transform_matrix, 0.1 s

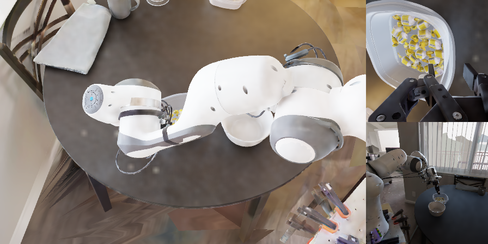R 683 194 54, -2 -51 -86, 42 78 -47, 46. Camera 163 580 1082, 38 -37 -85, -69 -72 0
matrix: -0.907 0.421 -0.016 0.683 0.370 0.779 -0.507 0.194 -0.200 -0.466 -0.862 0.054; gripper: 0.046

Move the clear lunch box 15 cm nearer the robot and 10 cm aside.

matrix: -0.902 0.431 -0.001 0.684 0.376 0.785 -0.492 0.191 -0.211 -0.445 -0.870 0.047
